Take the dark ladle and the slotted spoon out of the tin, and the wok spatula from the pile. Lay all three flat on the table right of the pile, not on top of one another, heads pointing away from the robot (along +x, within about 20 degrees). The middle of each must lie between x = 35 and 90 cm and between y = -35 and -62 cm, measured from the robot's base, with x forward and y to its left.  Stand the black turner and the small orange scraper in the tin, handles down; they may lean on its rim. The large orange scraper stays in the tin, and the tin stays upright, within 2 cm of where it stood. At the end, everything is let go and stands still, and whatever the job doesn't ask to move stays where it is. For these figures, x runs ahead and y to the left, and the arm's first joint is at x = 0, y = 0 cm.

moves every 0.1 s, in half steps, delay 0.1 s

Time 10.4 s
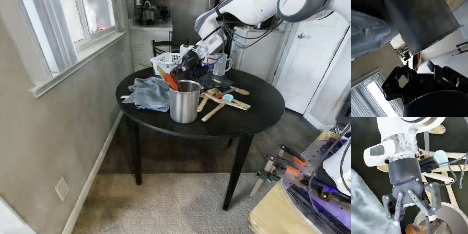C534 R501569430445526421560448440066e601498397

R500502500498500500460
R500500500498500500460
R500498500498500500460
R500498500498500500460
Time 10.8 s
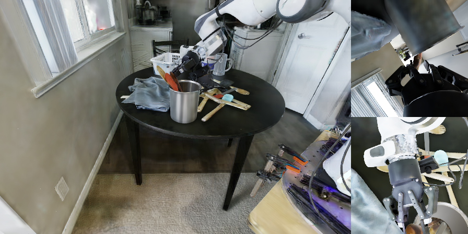C534 R501570430445526421560447440038e601499398

R500496500498500500467
R502496498498500500477
R502498498498498500486
R502500500500498500493
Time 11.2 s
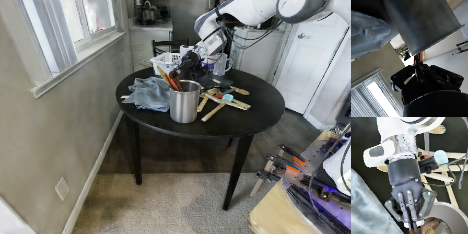C534 R501569430445526421560446441008e601499398

R502502500502498500493
R502502500502500500493
R502502500
R502504500
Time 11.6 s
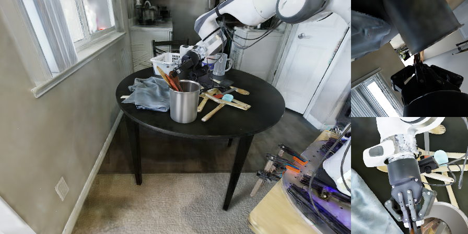C534 R501569430445525421560446441007e601499398

R502504500
R502504500
R502484500
R502464500
R502444498
R502428496
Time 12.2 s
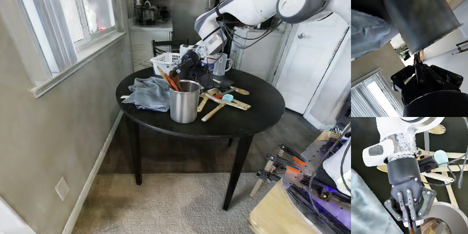C534 R501568431444526421560447440007e602498398

R504408494
R506394490
R508372490
R508356488
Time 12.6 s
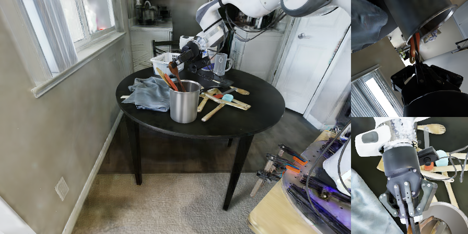C534 R500557432444526421561449439007e603494396

R508346488
R508342488
R508342488
R508344488496498496494
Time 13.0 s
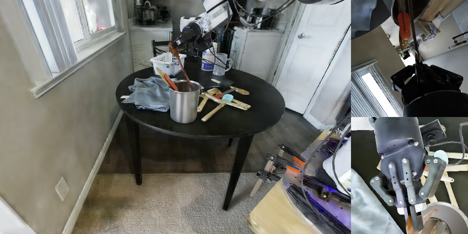C534 R500536432444527421561449439007e606486393

R506390488494498498494
R504434490494500498494
R504472490494500498494
R502488490494500498494
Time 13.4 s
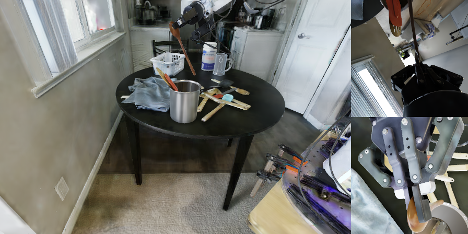C534 R501521432445528421561449439007e608482391

R502490490494500498494
R502490490494500498494
R502490492494500500494
R502492494
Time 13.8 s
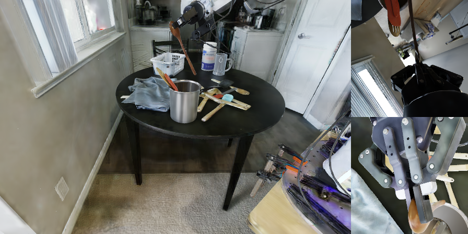C534 R501520431445527421560447440007e608482391

R502494496
R502496498
R500496498
R500496498
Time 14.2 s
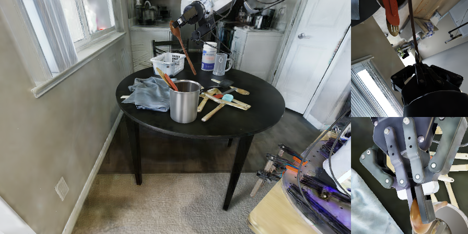C534 R501520431445526420561447441007e608482391

R500498498
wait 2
R522512515504508492494
R543524533508514484494
R555534547511520480494
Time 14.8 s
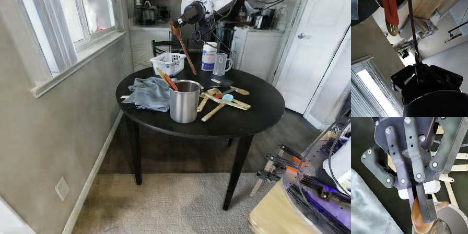C534 R502520431444525421560446441007e609481391

R563544556515524476494
R567548558517526474494
R567552556517526474494
R549542541515520478494
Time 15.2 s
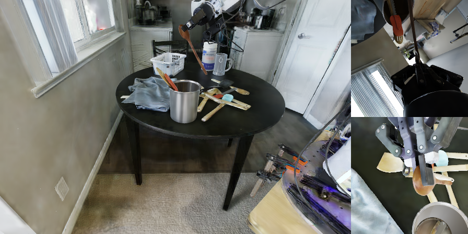C534 R512525440439535429546443432007e614476389

R549542541515520478494
R551546545515522476494
R561552554517524474494
R549540543513518478494
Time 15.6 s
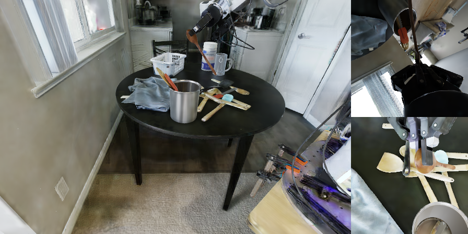C534 R520530446436545437533442425007e617472386

R551540545515520478494
R553542549515522476494
R561548556517524474494
R549538545515518478494
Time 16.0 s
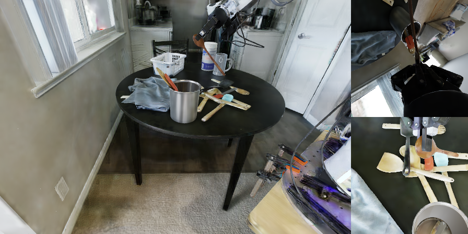C534 R527535452435552445522443421007e619469384

R551538547515518478494
R555540551517520476494
R563546558517522474494
R549536547515518478494
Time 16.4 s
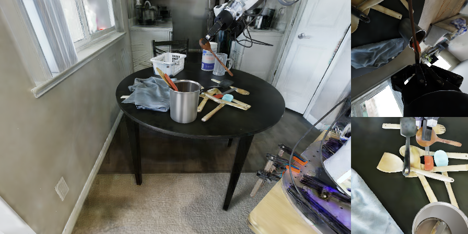C534 R537541459436562455506446416007e621466382

R551536549515518478494
R553538553515520476494
R562544560517522472494
R547534547515516478494
